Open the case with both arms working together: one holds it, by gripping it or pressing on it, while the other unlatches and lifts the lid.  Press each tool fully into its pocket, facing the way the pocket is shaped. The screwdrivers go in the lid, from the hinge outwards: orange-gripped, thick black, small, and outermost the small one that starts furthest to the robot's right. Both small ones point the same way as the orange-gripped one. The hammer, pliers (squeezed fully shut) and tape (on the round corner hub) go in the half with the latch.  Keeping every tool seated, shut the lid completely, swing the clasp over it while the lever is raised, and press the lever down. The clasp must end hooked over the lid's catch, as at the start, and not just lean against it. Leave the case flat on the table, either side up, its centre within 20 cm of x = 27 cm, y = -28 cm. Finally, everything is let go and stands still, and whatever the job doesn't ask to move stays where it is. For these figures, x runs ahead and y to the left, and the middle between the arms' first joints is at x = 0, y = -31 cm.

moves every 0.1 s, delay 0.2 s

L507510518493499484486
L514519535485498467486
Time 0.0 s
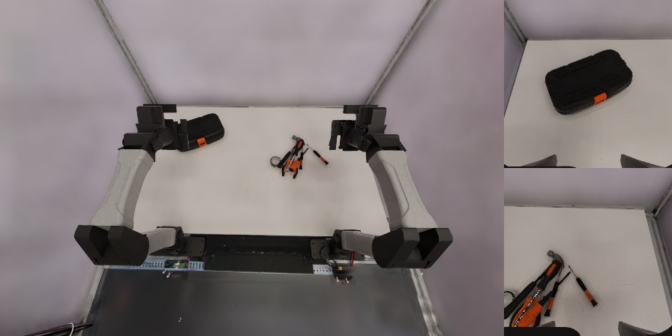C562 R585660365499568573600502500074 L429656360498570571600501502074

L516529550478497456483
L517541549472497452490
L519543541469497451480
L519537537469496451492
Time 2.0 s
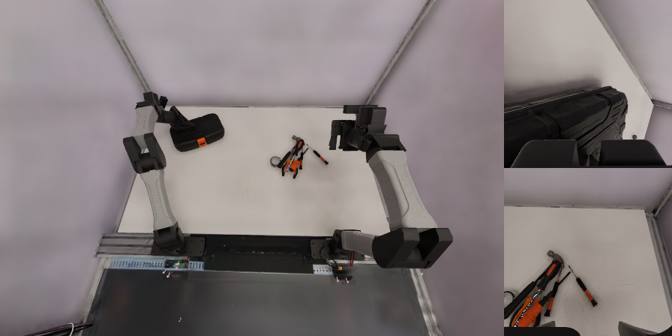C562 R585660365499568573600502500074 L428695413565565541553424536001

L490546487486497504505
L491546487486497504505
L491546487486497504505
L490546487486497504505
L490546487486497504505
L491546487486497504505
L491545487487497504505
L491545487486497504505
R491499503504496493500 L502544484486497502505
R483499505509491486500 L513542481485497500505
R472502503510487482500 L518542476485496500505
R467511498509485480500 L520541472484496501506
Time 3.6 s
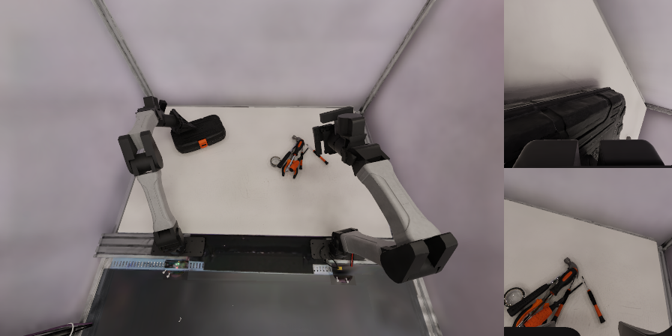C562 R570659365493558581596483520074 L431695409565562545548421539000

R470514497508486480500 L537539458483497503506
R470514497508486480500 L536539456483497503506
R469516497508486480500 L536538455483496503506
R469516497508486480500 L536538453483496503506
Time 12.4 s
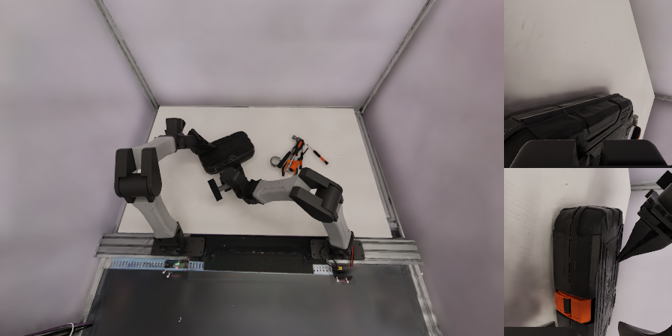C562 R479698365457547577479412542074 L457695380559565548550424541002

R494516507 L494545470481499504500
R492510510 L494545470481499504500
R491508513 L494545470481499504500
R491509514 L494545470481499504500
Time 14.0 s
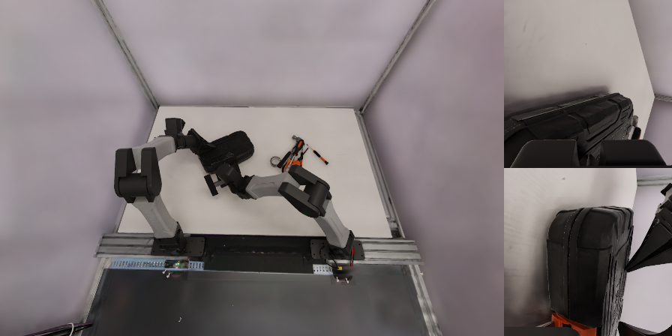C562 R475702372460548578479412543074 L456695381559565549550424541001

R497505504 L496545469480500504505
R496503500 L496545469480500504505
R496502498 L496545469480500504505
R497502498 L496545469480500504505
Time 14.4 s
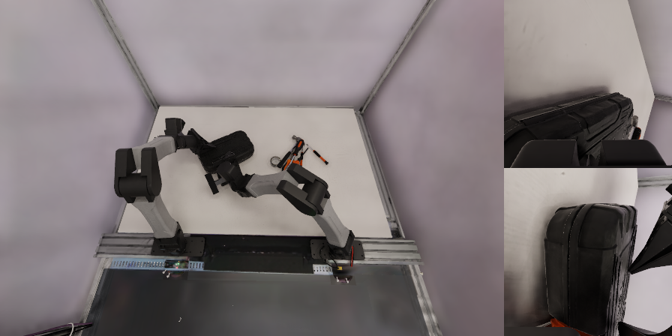C562 R475704374459548577479412543074 L456695381558565549550424541001

R497497498502500501500 L496545469480500504505
R497491497 L496545469480500504505
R497486497502500503500 L496545469480500504505
R498482498503500504500 L496545469480500504505
R498482499503500504500 L496545469480500504505
R498482498502500504500 L496544469480500504505
R498482498503500504500 L496545469480500504505
R498482499503500504500 L496545469480500504505
R498482498502500504500 L496545469480500504505
R498482498503500504500 L496545469480500504505
R498483499502500504500 L496545469480500504505
R498483499502500504500 L496545469480500504505
R501484495502500502500 L496545469480500504505
R504485491501500501500 L496545469480500504505
R506485488 L496545469480500504505
R506486488501501500500 L496545469480500504505
R507485488 L496545469480500504505
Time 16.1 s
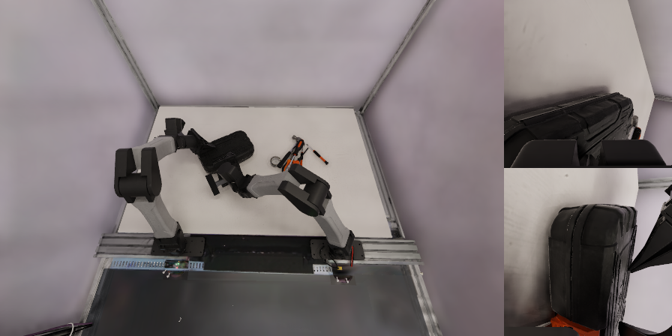C562 R475703372458548577478413543074 L456695381558565549550424541001

R507485487500502499500 L496545469480500504505
R506481490 L496544469480500504505
R505478492501502500500 L496544469480500504505
R508488492 L496545469480500504505
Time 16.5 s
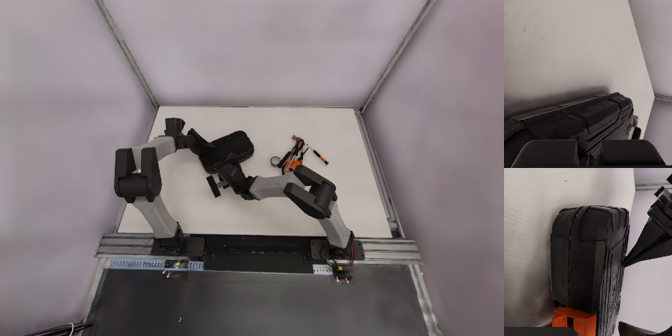C562 R476699369457547577479412542074 L456695381559565549550424541001

R510497490499502497500 L497546468480500504506
R510497489499502497500 L497546468480499504506
R510495489499503497500 L497545469480499504506
R511501488499503496500 L497544469481499504505
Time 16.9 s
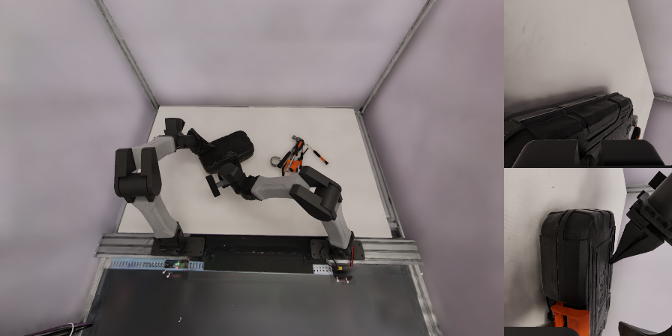C562 R476694367455546577481411541075 L456695381559565548550424541001

R513515489497503493500 L496544469481499504505
R514526491496503491500 L496544469481499504506
R514529493495503490500 L497544469481499504506
R513527494495503491500 L497544469481499504506
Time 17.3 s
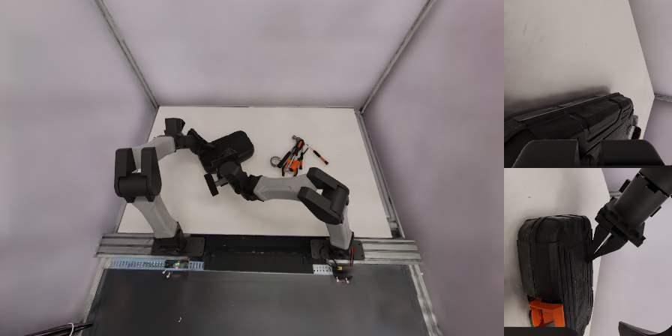C562 R476685366452540578485409538075 L456695381559565548550424541000

R513527495495503491500 L497544469481499504506
R513527495495503491500 L497544469481499504506
R512525495495503491500 L497544469481499504506
R510523495496502492500 L497544469481499504506
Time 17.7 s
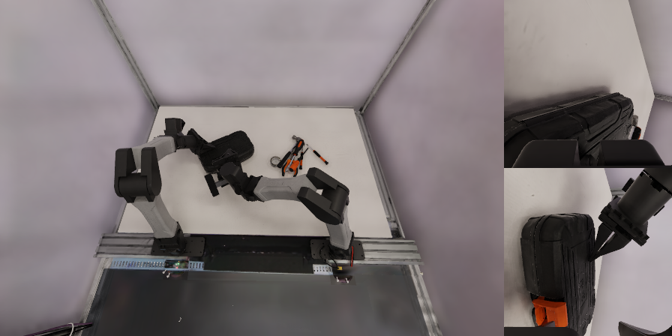C562 R476686365453541578485409538075 L456695381559565548550424541000

R506519496496501494500 L497544469481499504506
R504516497497500495500 L497544469481499504506
R502512499498500497500 L497544469481499504506
R500509500 L497544469481499504506
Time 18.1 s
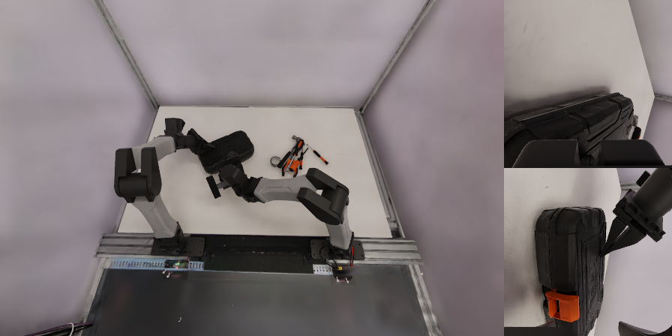C562 R479690364457545578481411541075 L456695381559565548550424541000

R500507500 L497544469481499504506
R500506500 L497544469481499504506
R499502500 L497544469481499504506
R499500501 L497544469481499504506
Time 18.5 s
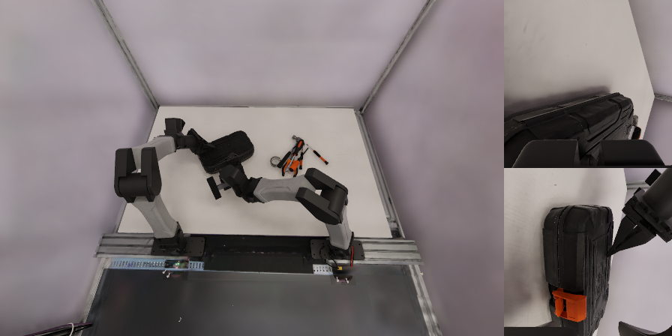C562 R480692364458547578479412542075 L456695381559565548550424541000

L497544469481499504506
L496544469481499504506
L496544469481499504506
L497544469481499504506
L497544469481499504506
L497544469481499504506
L497544469481499504506
L497544469481499504506
L497544469481499504506
R499498500 L497544469481499504506
R504505497489512508490 L497544469481499504506
R509511493478524516490 L497544469481499504506
R511513489469533522500 L497544469481499504506
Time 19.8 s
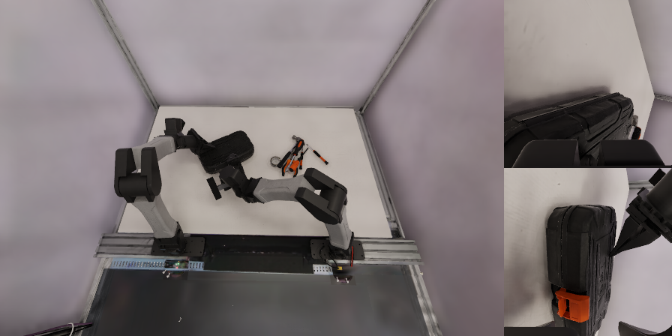C562 R480693364459548577480412544070 L456695381559565548550424541000

R513512485465538526500 L497544469481499504506
R513511485464539527500 L497544469481499504506
R512512485464539527500 L497544469481499504506
R508511486464538528491 L497544469481499504506
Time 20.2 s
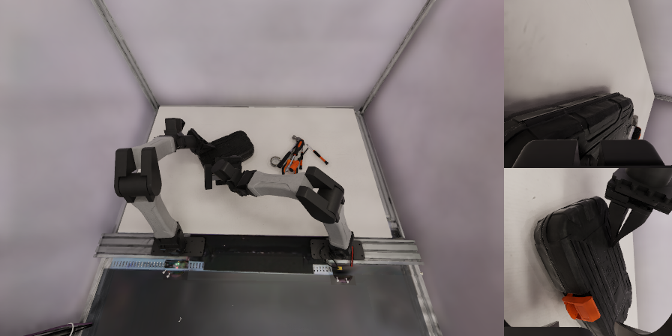C562 R479694362467559574514426566065 L456695381559565548550424541000

R506509487464538529491 L497544469481499504506
R502505488465537530500 L497544469481499504506
R498502488465536531500 L497544469481499504506
R500498495470532528500 L497544469481499504506
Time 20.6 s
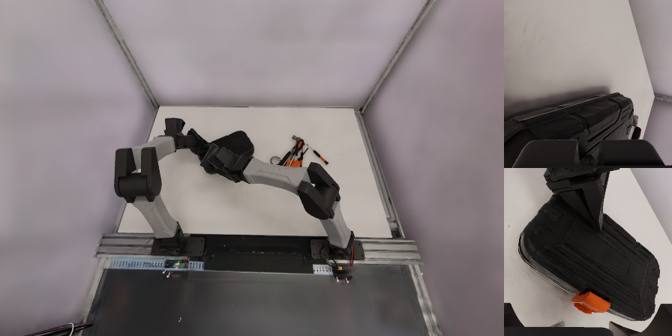C562 R480696361473572564557459571054 L456695381559565548550424541000

R504496502475529524500 L497544469481499504506
R504496501482520516500 L496544469481499504506
R501497498488511509500 L496544469481499504506
R498497494493505505500 L497544469481499504506
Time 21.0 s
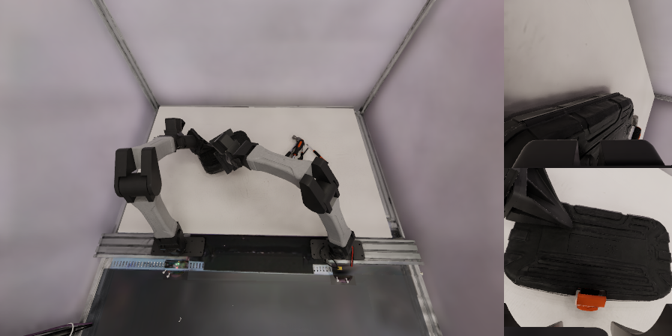C562 R481695362472579554584493553056 L456695381559565548550424541000

R497497494495501503500 L497544469481499504506
R497495495496500503500 L497544469481499504506
R497495496497500502500 L497544469481499504506
R497495498 L497544469481499504506
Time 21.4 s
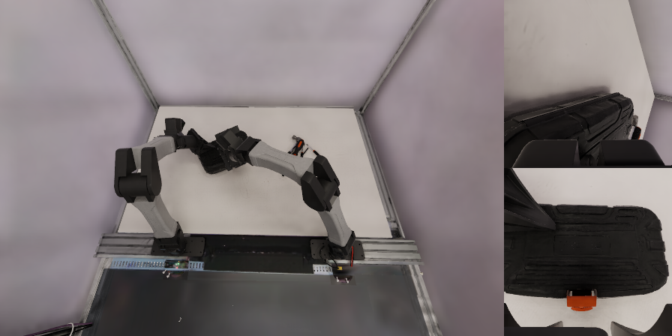C562 R483696362473581552588500547056 L456695381559565548550424541000

R498495500 L497544469481499504506
L497544469481499504506
L497544469481499504506
L497544469481499504506
